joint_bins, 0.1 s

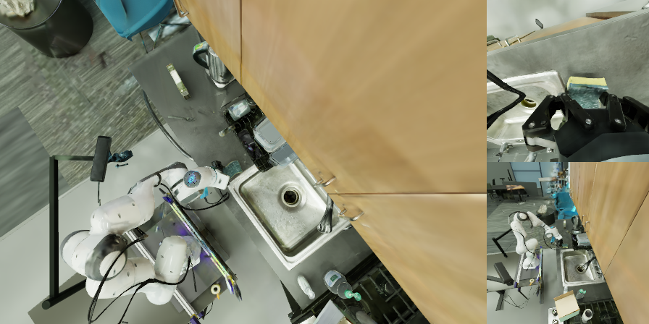R joints 122 29 -85 -155 51 164 12, 427 147 164, 32 -11 -94, 36 93 2, 61. Camera 414 11 1367, 10 10 -99, 73 -69 1

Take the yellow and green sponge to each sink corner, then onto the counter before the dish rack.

124 128 137 131 127 133 127 61
